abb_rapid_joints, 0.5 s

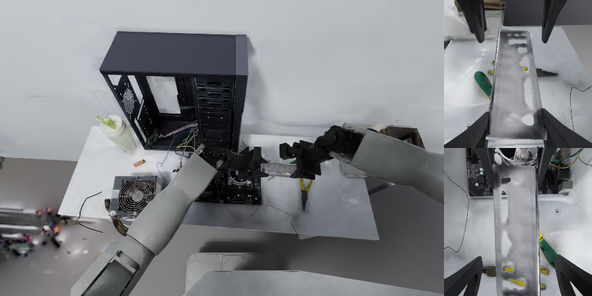R joints -40 -61 74 109 -13 -39 43, 436 -181 172, 4 33 -94, 100 -9 1, 68. L joints 8 18 -35 -84 -2 1 62, 442 -93 134, -7 -92 -39, -100 8 0, 47. Torso joints -170. Base. Head 0 64. Camera 160 62 864, 45 0 -89, 0 -100 0
T_ROB_R: MoveAbsJ [-40.2,-60.6,74.4,109.0,-13.2,-39.3,43.5], vmax, fine, tool0;
T_ROB_R: g_MoveTo 68.2;
T_ROB_L: MoveAbsJ [8.1,17.8,-35.3,-83.8,-1.7,1.3,61.7], vmax, fine, tool0;
T_ROB_L: g_MoveTo 47.2;
Set_torso [-170.0];
Set_base [0.0,0.0,0.0];
Set_head [0.0,63.6];

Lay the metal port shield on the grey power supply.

T_ROB_R: MoveAbsJ [-42.4,-61.4,75.5,107.9,-11.0,-35.3,48.0], vmax, fine, tool0;
T_ROB_R: g_MoveTo 70.4;
T_ROB_L: MoveAbsJ [4.2,23.3,-31.3,-90.2,1.2,1.5,63.7], vmax, fine, tool0;
T_ROB_L: g_MoveTo 35.4;
Set_base [0.0,0.0,-0.1];
